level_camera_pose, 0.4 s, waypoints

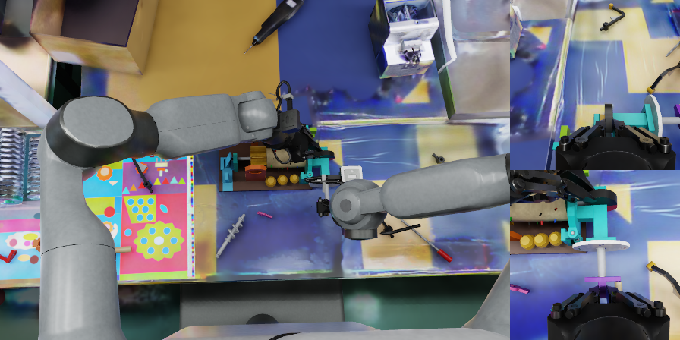R 180 1068 197, -3 98 17, 100 3 4, 12. L 162 1045 329, 61 79 1, 2 -1 -100, 12. Camera 1135, 0 96 26, 100 0 0
R545767299497598517600503504012 L541761332561579501502499400012

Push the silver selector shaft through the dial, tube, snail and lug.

R545767301499598518600501504000 L541761332561579501502499400000
